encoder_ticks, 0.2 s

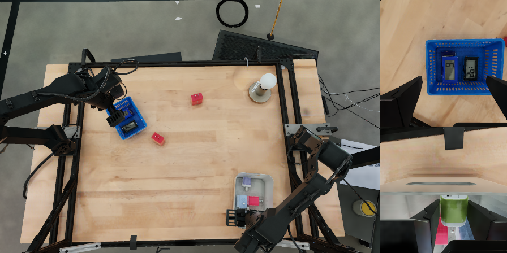R joints 52 115 77 -53 0 -32, -274 -233 41, 3 -1 -100, 10 100 0, 29. L joints 34 73 52 -55 1 2, 129 248 131, 11 -21 -97, -86 -52 1, 79. Camera -185 -17 996, 26 -1 -97, -2 -100 1
2642,3356,2928,1448,2046,1679,29,2434,2882,2640,1422,2054,2069,79

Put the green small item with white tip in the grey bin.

2641,3365,2917,1470,2044,1677,42,2434,2882,2640,1422,2054,2069,80
